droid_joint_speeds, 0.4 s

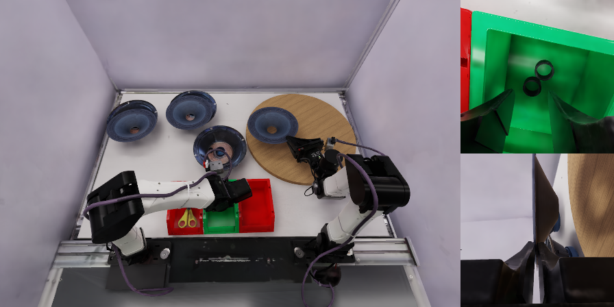R joints -3 101 19 76 -23 86, 382 -223 130, 93 35 -10, -9 -5 -99, 2. L joints -67 98 59 -46 -30 -78, 168 51 48, 49 13 -86, 22 -97 -2, 38. Camera -112 10 856, 51 -1 -86, -1 -100 0

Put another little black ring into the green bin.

[0.00, 0.00, 0.00, 0.00, 0.00, 0.00, 1.00, 0.00, -0.10, 0.22, -0.33, 0.00, 0.00, 0.57]
